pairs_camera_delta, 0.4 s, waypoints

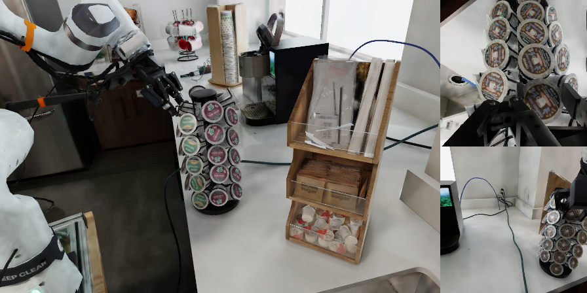R -114 -103 797, 58 79 19, 40 -48 78, 47. Camera 572, -9 -87 -48

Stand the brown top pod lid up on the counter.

position x=-58 y=-37 z=+12 rotation rx=+0.2 ry=+0.0 rz=+0.8 grip=-6
